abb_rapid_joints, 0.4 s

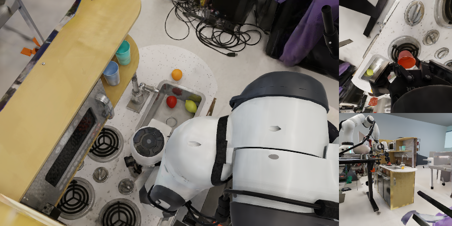R joints 26 53 -15 -120 21 178 40, 557 26 53, 16 -15 -98, 70 72 1, 58. Camera 346 291 1045, 20 -40 -89, -89 -45 0
MoveAbsJ [25.8,53.3,-15.4,-120.4,21.3,178.4,40.3], vmax, fine, tool0;
g_MoveTo 57.7;

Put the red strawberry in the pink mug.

MoveAbsJ [26.6,51.3,-16.1,-121.7,21.2,177.6,40.2], vmax, fine, tool0;
g_MoveTo 82.1;
